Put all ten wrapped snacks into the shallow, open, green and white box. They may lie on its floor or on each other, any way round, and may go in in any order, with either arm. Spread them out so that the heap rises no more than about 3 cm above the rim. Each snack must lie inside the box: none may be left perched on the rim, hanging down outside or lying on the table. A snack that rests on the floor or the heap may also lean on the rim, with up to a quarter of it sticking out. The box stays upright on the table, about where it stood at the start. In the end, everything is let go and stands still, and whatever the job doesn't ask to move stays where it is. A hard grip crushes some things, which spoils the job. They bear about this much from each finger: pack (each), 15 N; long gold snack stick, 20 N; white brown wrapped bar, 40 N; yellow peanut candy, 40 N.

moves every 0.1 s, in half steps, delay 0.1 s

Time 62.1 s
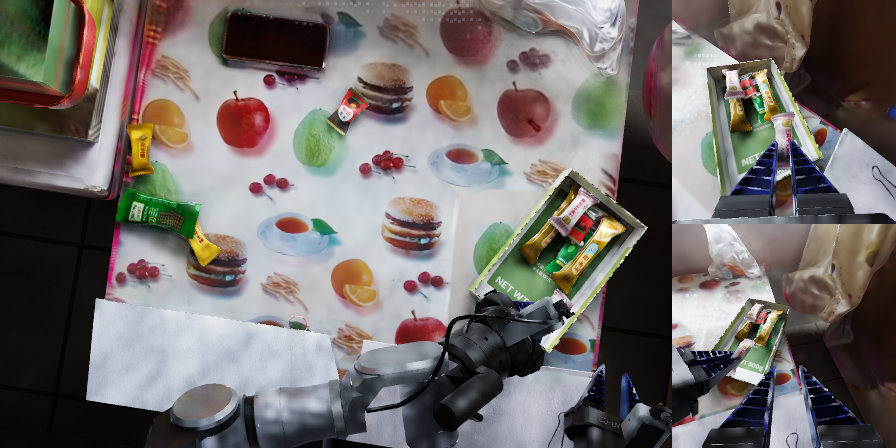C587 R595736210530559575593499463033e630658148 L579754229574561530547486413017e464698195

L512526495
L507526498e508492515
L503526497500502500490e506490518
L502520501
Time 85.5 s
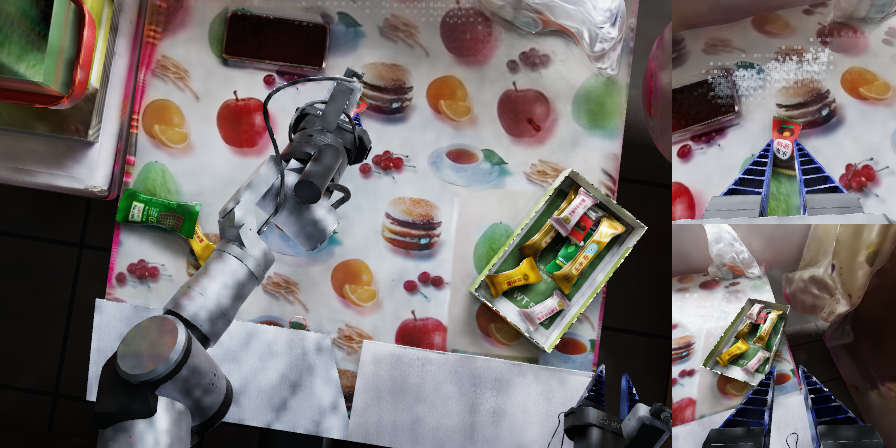C587 R595736210530559575593499463033e630658148 L505768309530574560590500456028e456681219

L500500500500500500495
L501500498500500500495
L501482498500500500506
L500464500
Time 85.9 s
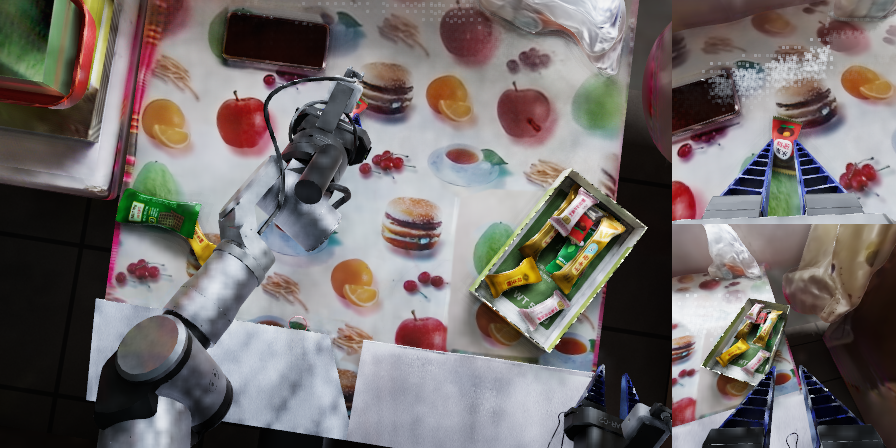C587 R595736210530559575593499463033e630658148 L505767309529575560590500456028e454680219

L503430503
L506408502
L507436504
L509476502
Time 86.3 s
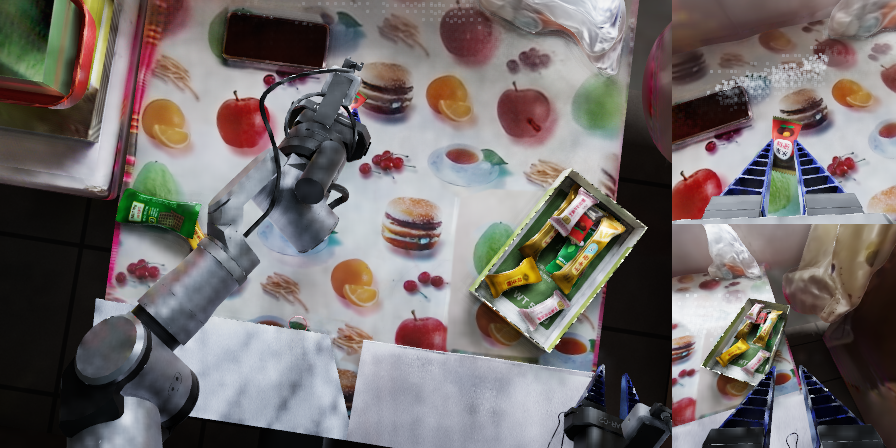C587 R595736210530559575593499463033e630658148 L505754309530574560590500456028e447679220

L503496500
hold
hold
hold
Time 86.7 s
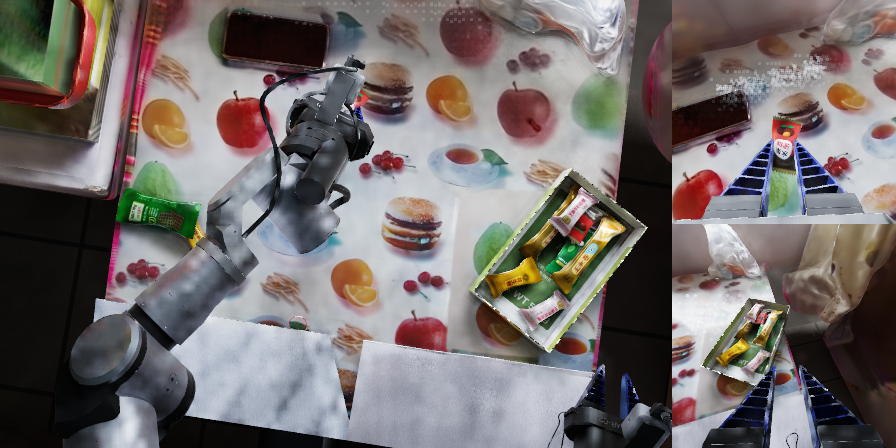C587 R595736210530559575593499463033e630658148 L505754309530574560590500455028e445678220

hold
L520480480502504501500
L540460458503510500500
L563442441504516498500
L565438432504516501500
L568438432506516500500
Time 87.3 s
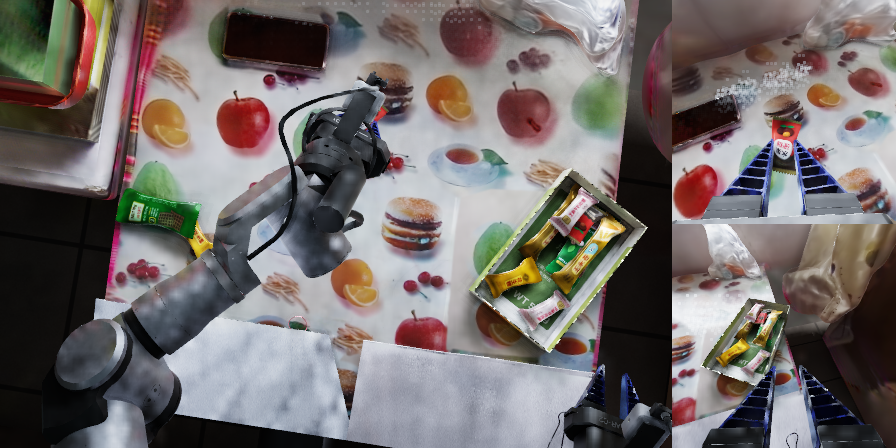C587 R595736210530559575593499463033e630658148 L515744298533573559586502449028e442679219

L565442435506516500500
L557464438504516501500
L556484443506518500500
L549494447504516498500e510520485
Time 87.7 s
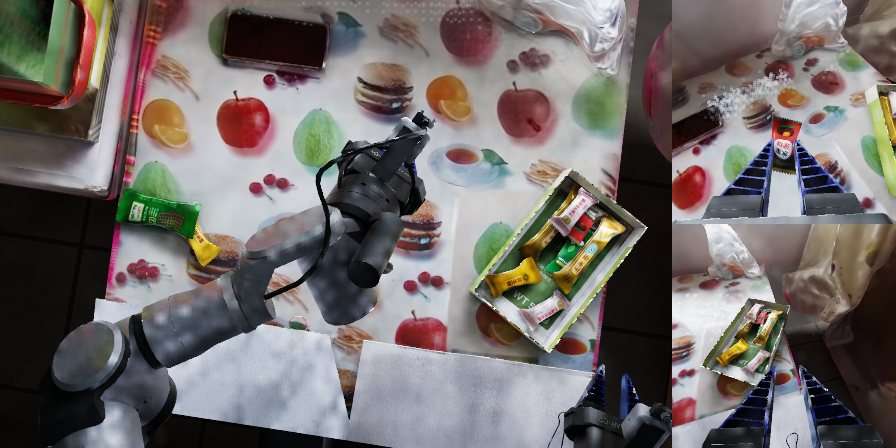C587 R595736210530559575593499463033e630658148 L527735287540571558580505440027e441680218

L547504448503516500500e514524483
L551510449504516498500
L552514444504516498500
L535510461503512500500
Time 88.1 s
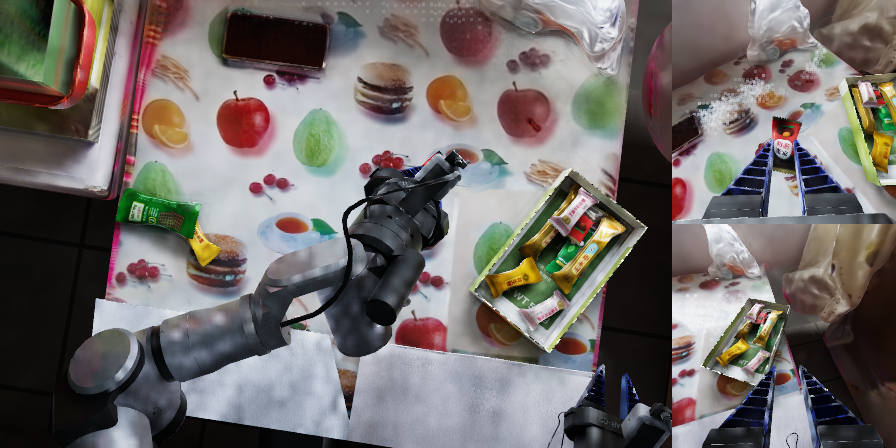C587 R595736210530559575593499463033e630658148 L536737276546569555573506431027e444684215

L535510461503512500500
L543516455504514498500
L555522441504518498500
L534514463503512500500
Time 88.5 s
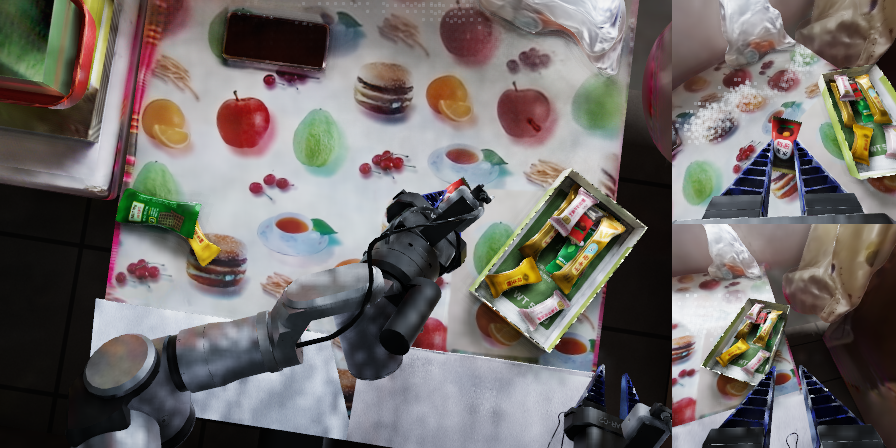C587 R595736210530559575593499463033e630658148 L544740268552567553566508425027e446687212

L534514463501510498500
L542518457504514498500
L550522443503518500500
L530516465503510500500
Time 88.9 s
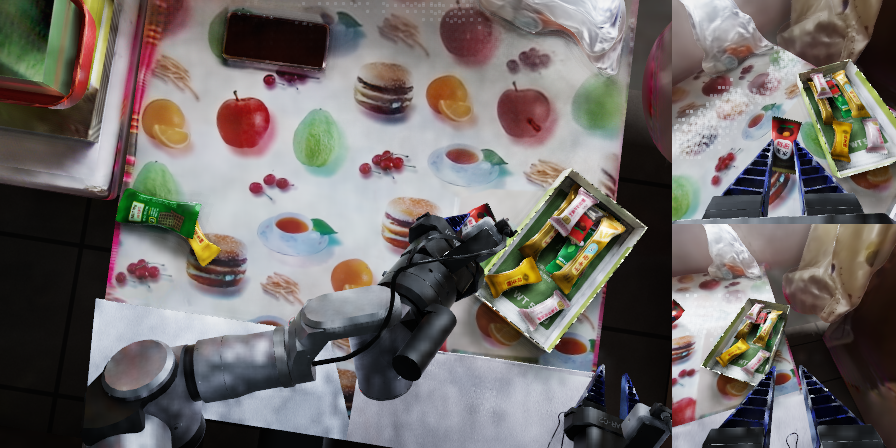C587 R595736210530559575593499463033e630658148 L552743259557566549558510419027e449689210

L532514465503510500500e516514484
L541520454503514500500
L552522442503516497500
L530516465501510498500
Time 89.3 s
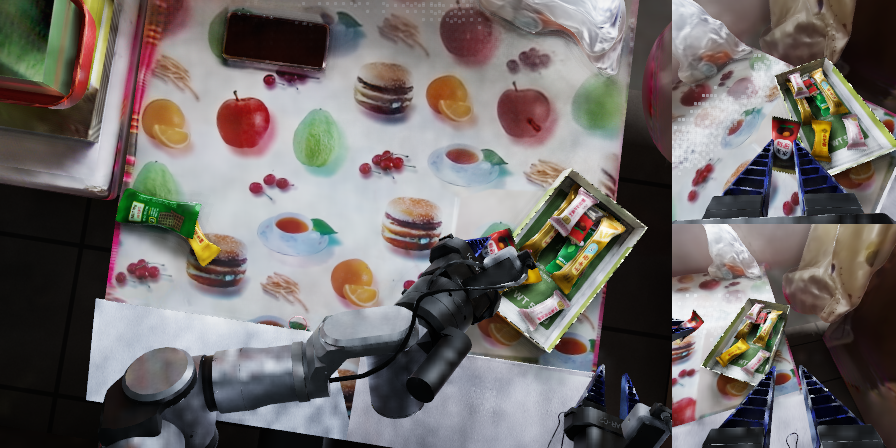C587 R595736210530559575593499463033e630658148 L560746251562564546551511415027e453692207

L531516463501512498500
L542518457504514498500
L551522446504516498500
L530516465501510498500
